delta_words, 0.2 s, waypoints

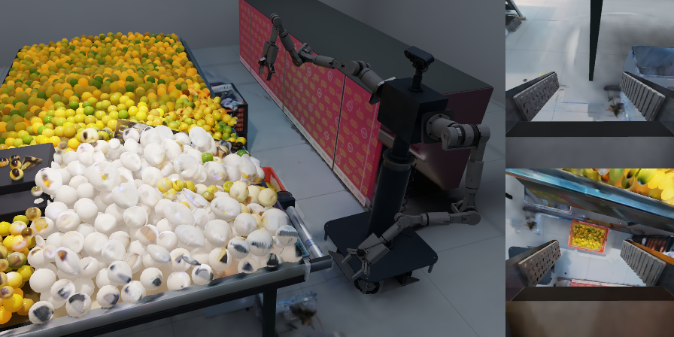R 68 907 2282, -20 98 -3, -47 -7 88, 81. L 416 1378 1221, -71 66 -25, -35 -2 94, 81. Base. Head 0 24. Camera 1150, 0 56 83, 100 0 0

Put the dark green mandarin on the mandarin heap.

R right 0 L right 0 tipaway 0 B508506502
